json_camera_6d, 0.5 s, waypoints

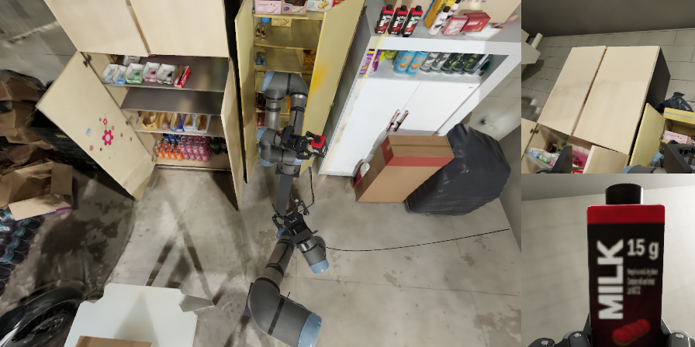R 269 -105 1161, 85 30 -44, -41 90 -17, 51. L 85 108 1050, -50 -87 2, 86 -50 -10, 80. Camera 1725, 0 -49 -87
{"right": {"position": [0.269, -0.105, 1.161], "rotation": [-0.338, -0.327, -0.882, -0.410, 0.895, -0.175], "gripper": 0.051}, "left": {"position": [0.085, 0.108, 1.050], "rotation": [-0.098, 0.037, -0.995, 0.862, -0.497, -0.103], "gripper": 0.080}}

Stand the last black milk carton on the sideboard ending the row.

{"right": {"position": [0.432, -0.242, 1.181], "rotation": [-0.136, -0.351, -0.927, 0.267, 0.888, -0.375], "gripper": 0.011}, "left": {"position": [0.088, 0.115, 1.050], "rotation": [-0.099, 0.037, -0.994, 0.860, -0.499, -0.104], "gripper": 0.080}}
